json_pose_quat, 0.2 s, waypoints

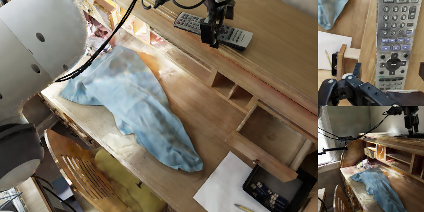R 762 -17 445, 18 -21 -96, 90 43 7, 84. Camera 379 -276 972, 25 34 -91, 80 -60 0
{"arm": {"position": [0.762, -0.017, 0.445], "rotation": [0.132, 0.532, 0.835, -0.042], "gripper": 0.084}}

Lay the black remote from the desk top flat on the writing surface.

{"arm": {"position": [0.764, -0.014, 0.438], "rotation": [0.124, 0.531, 0.838, -0.026]}}
